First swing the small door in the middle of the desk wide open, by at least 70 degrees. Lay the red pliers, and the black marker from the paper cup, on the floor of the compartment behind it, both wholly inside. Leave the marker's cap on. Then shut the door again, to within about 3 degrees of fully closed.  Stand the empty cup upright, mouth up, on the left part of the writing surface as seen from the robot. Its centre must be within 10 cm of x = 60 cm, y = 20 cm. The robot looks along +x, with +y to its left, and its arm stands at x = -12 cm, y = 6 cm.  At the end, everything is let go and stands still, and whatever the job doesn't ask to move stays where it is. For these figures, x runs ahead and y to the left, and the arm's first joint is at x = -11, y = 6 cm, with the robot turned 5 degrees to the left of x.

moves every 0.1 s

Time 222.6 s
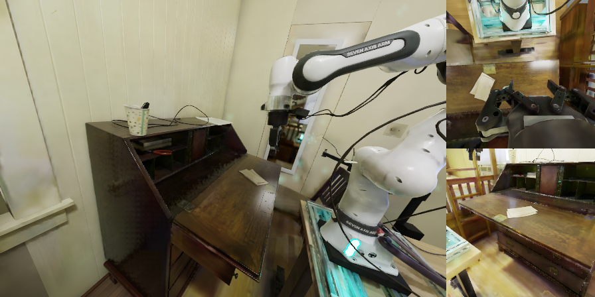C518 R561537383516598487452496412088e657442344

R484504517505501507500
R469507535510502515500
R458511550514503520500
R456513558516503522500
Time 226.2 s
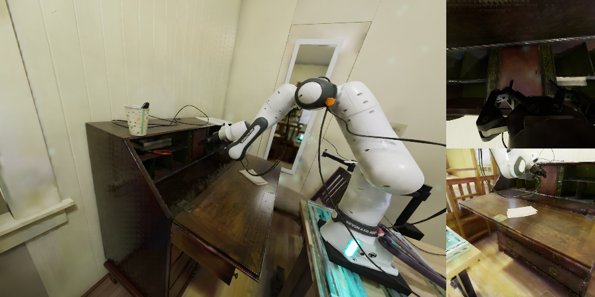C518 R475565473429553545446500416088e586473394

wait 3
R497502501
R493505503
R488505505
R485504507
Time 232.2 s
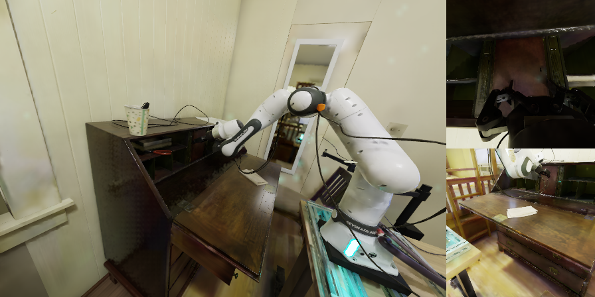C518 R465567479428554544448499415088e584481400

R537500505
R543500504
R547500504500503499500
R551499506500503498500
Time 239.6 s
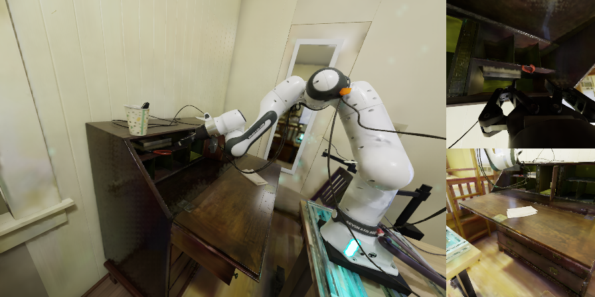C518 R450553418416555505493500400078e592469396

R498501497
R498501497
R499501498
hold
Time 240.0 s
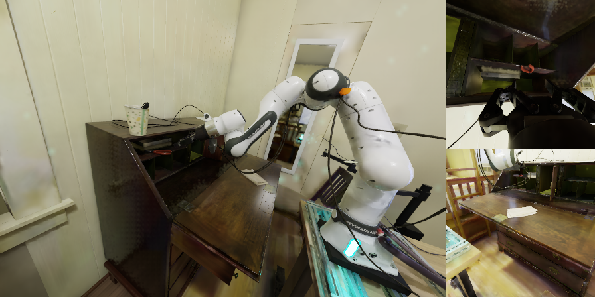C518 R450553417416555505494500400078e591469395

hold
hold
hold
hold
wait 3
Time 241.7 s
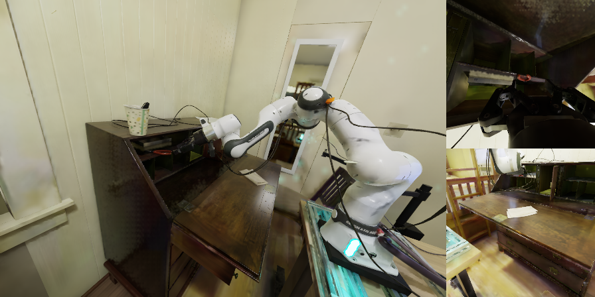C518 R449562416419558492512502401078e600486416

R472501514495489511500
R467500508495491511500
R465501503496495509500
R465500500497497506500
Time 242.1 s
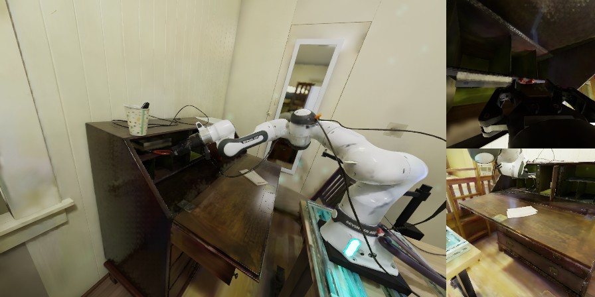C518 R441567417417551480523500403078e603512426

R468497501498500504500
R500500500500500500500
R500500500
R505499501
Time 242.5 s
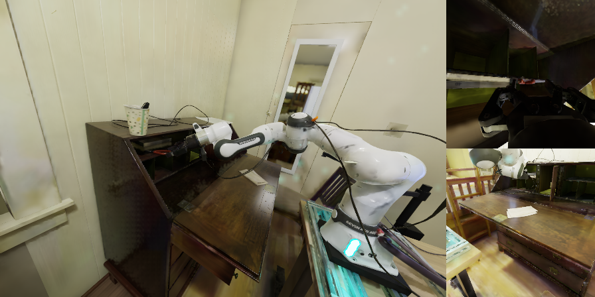C518 R438567415416550479524500403078e601516425

R506499503
R506499503
R502496505500501500500
R498493506499502501500
R493493508
R487494509
R485496509
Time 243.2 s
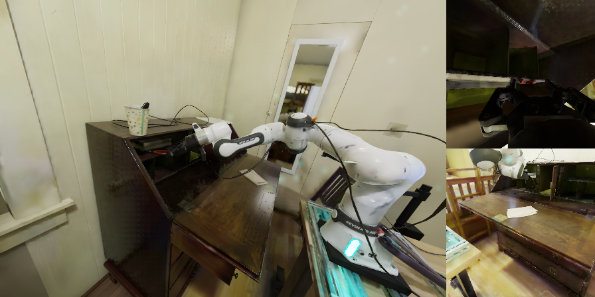C518 R437567416416550479524500403078e600516425

R485499507
R490499507
R494499507
R497499507
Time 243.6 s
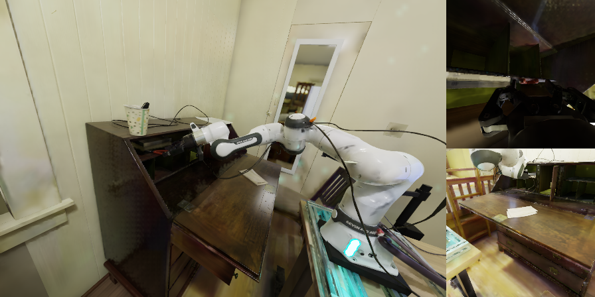C518 R434567416415549480524500403078e597518424

R498499507
R499499507
R499498507
R499498507
R499498507
R499499507
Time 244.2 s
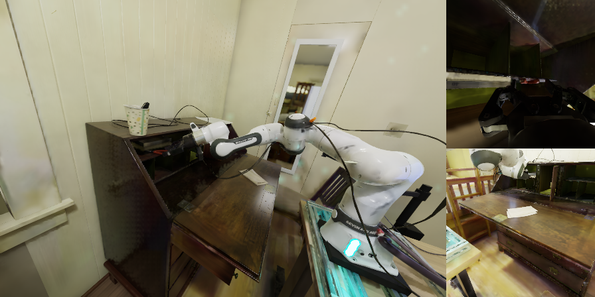C518 R433567416415549480523500403078e597518423

R500499506
R500499504
R500499502
hold
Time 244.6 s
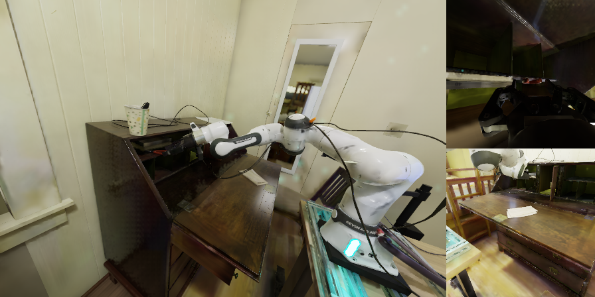C518 R433567418415549480522499403078e597518423

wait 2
R499498500
R498496501
R498497501
R497497501
R497498500
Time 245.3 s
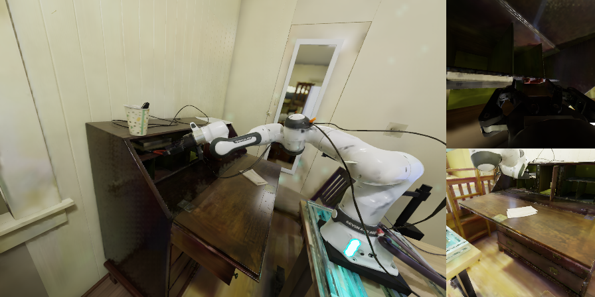C518 R433567418415549480522499403078e597518423

R497499499
R498499499
R498499498
R498499498500499500460
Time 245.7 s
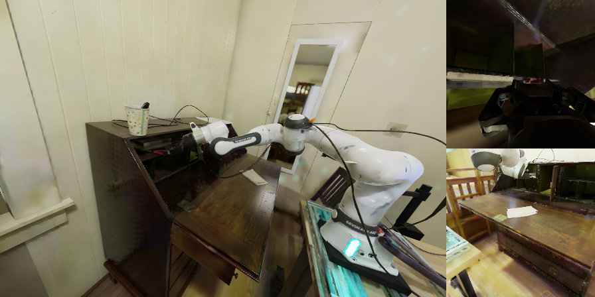C518 R433567419415549480522499403077e597519423

R498499498500499500460
R498500497500499500460e498497498
R499501495500499500460e498496499
R500502494500499500460
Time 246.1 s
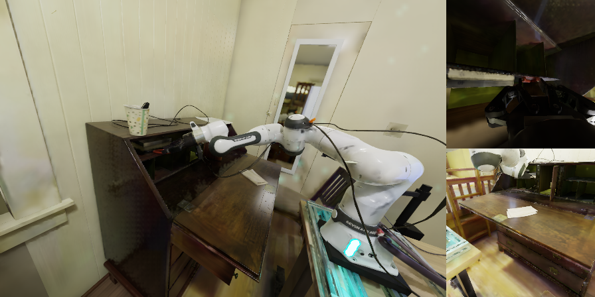C518 R432566419415549480523499403050e597519423

R500502494500500500460
R501502495500500500460
R501502497500500500460
R502502498
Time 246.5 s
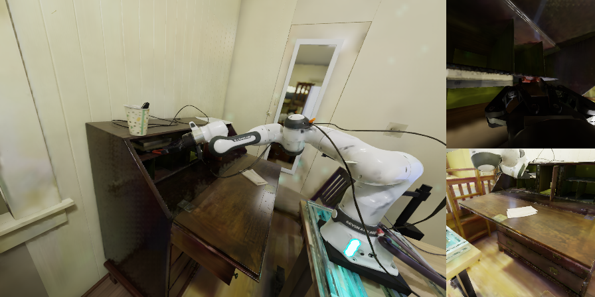C518 R432566418415548479523499403050e596518423

R502502499
R502502499
R502502499
R502502499
R502502499
R502502499
R502502499
R502502499
R502502499
R502502499
R502502499
R507498500
R512494501
R522491504501502499490
R531488506501504499490
R542485509501507498490
R550483512501509498490
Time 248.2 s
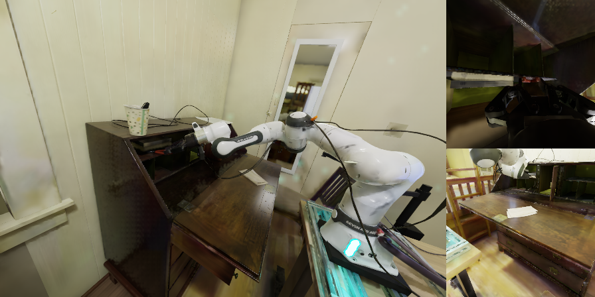C518 R436566419414548482520498402049e599513424

R555481513502510497490
R557479513502511497490
R557477510502511497490
R556475508502510497490
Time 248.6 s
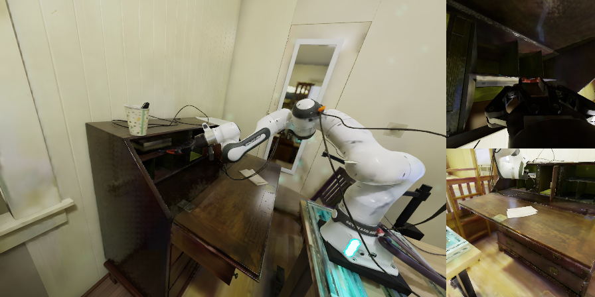C518 R449566424414550491510499400049e602496421

R554473506501510496490e505410456
R552472504501511496490
R553475505500513496490
R555479506499516497490e505430446
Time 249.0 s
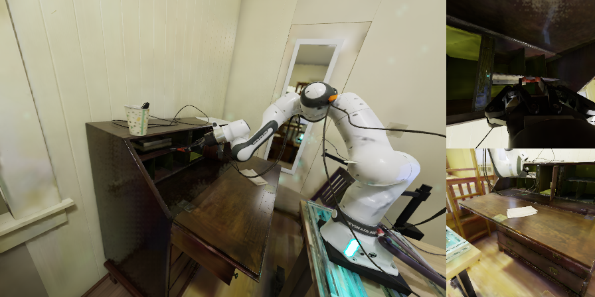C518 R461562430415553502498500400049e601477411

R555488512498521496490e501439443
R555498517499525495490
R554506521499527494490
R551508523499529494490
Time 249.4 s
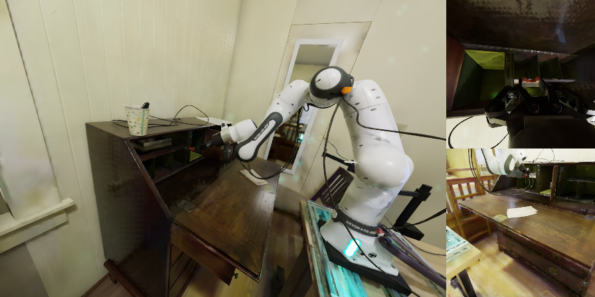C518 R473564439420557520474498403049e598466398

R548509524499529494490
R547511526499529494490
R534506513500519496490
R521502501501509498490
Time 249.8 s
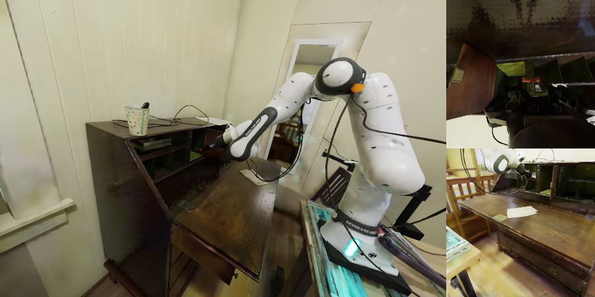C518 R485568450435562544444499417049e592462385

R512500494
R509499493
R508499493
R506499491
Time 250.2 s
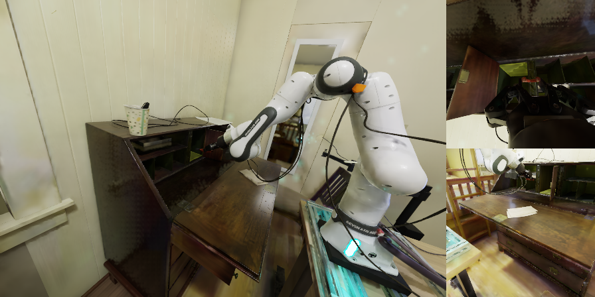C518 R486568451436562545442500418049e591461383

R505499490
R503499491
R500499494
R499499496
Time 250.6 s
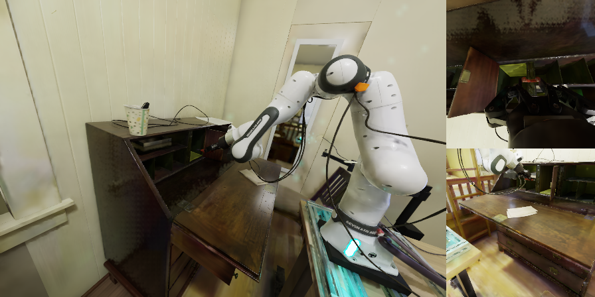C518 R488568449436562545443500418049e592460382

R498499499
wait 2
R499501501
R499501502
R499501502
R499501502
R499501502
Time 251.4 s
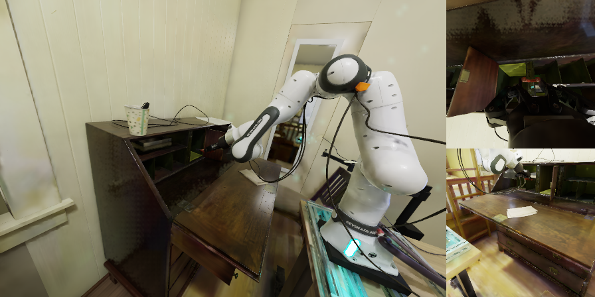C518 R488567449435562545443500418049e592460382

R499501501
R498501501
R498501501
R498501500
R498501501
R498501501
R499501501
R498511519500503500490
R497520538500505501490
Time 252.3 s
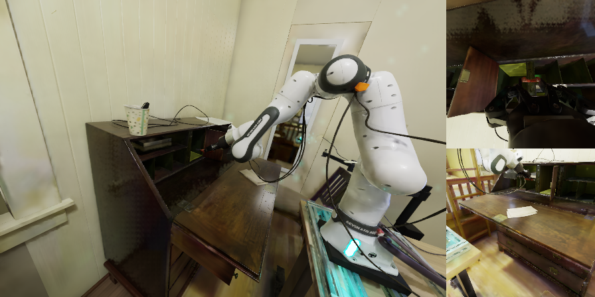C518 R488568450436562545443500418049e592461384

R496529554501506501490
R495535564501507502490
R491538567501507502490
R486538566502507503490
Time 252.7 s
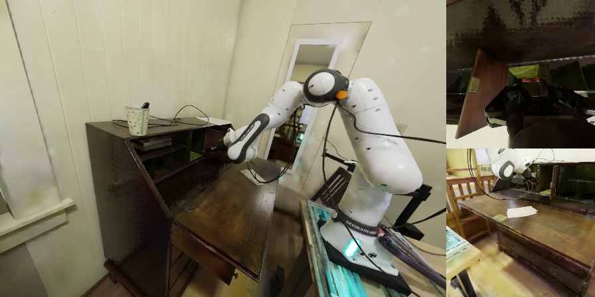C518 R489576467439561550438501422049e588470392

R476535560502506504490
R467533553503505505490
R457530544503503505490
R451528538503502505490
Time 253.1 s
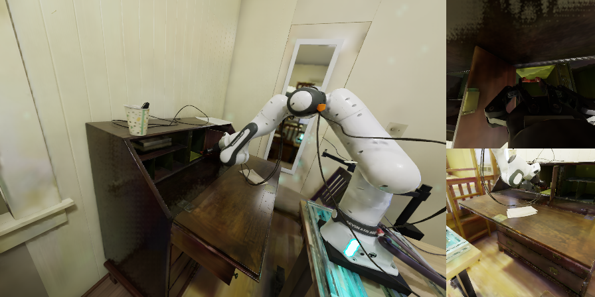C518 R484584480439558554435501424049e583482399

R446527534503502505490
R443526532504501505490
R446523527503501505490
R450520523503502504490
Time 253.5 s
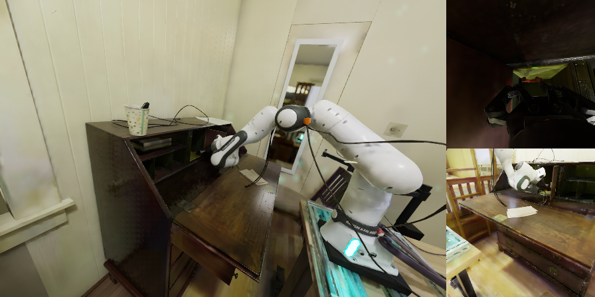C518 R470591490437554555435501424049e576500402

R456516519502502504490
R459512516502502503490
R461510513501501503490
R462510512
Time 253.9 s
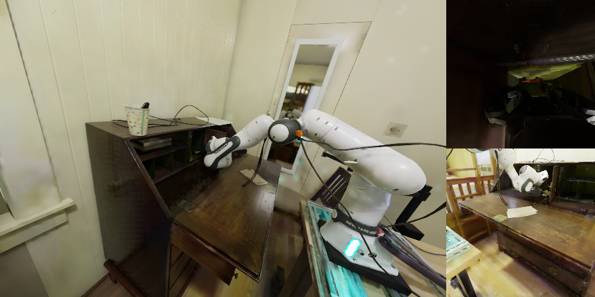C518 R461595495436552556434501425049e573512401

R467510510
R471510508
R500500500500500500490
R500500500
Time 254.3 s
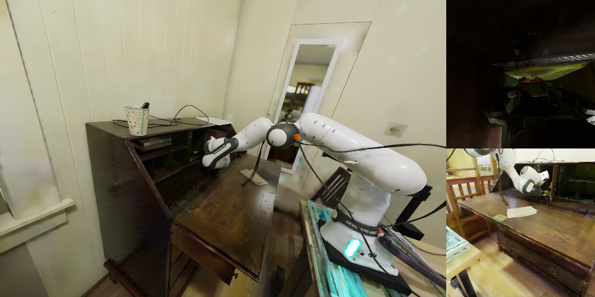C518 R459595496436552556434500425049e572516401

R502500499
R502500499
R502500499
R502500499
R499500497
R496500495501501501490
R492501497
R489502498
R485503500
R482504501
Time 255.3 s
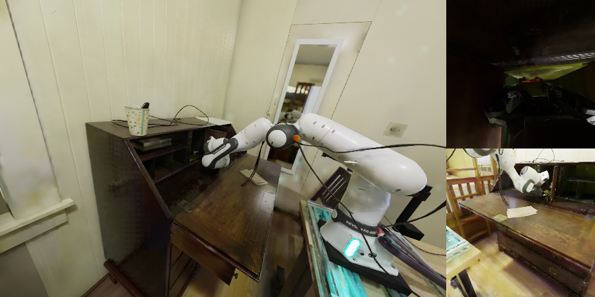C518 R459595497436551557434500425049e572517401

R481507502
R480508502
R481509502
R483510501
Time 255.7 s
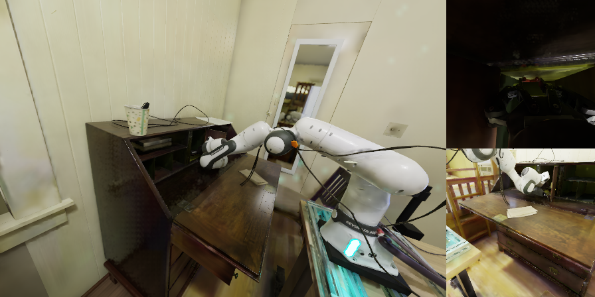C518 R456597498436551557434501425049e571523399

R486508500
R488506499
R490504498499501502514
R491504497499501501509
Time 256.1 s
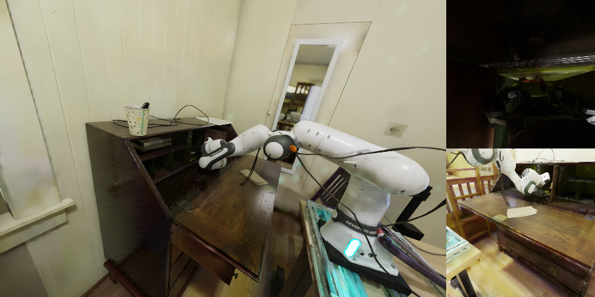C518 R454598499435550557434502425049e571527399

R492504497499501501509
R493504497
R494505497
R495505496
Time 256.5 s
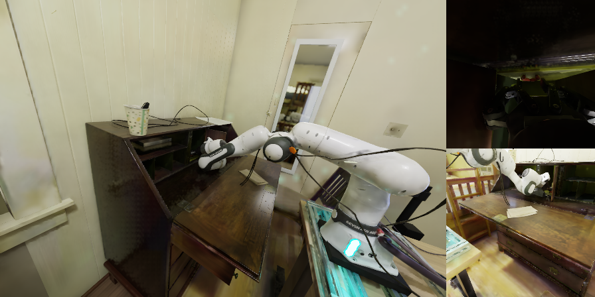C518 R453597499435550558434501425058e571529399

R495505496
R496504495
R496503495
R497502496
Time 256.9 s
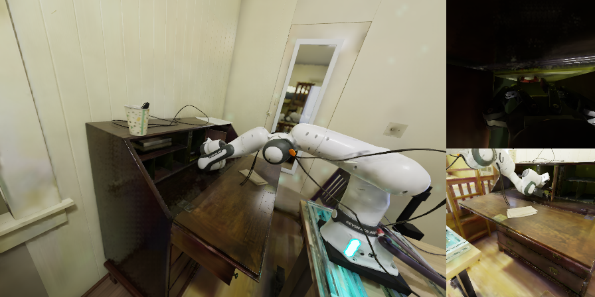C518 R453598498436550558433500425058e571530398

R498501498
hold
hold
hold
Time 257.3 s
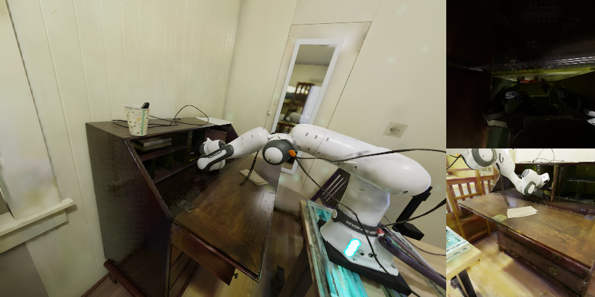C518 R452599498435550558434500425058e570530398

hold
R502493499
R504486499
R509481496
R515477493
R524479487499500499500
